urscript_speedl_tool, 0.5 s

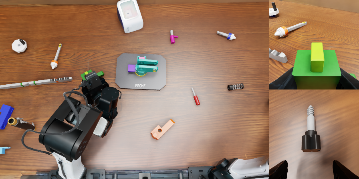R 582 834 262, 25 80 54, 91 0 -42, 56. L -178 841 319, -49 29 82, 86 1 51, 46. Camera 896, 0 95 31, 100 0 0

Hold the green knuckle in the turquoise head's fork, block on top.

speedl(in_tool([0.000, 0.000, 0.000, 0.00, 0.00, 0.00]), a=5) # right
rq_move(105) # right
speedl(in_tool([0.001, -0.001, 0.000, 0.00, 0.00, 0.00]), a=5) # left
rq_move(255) # left
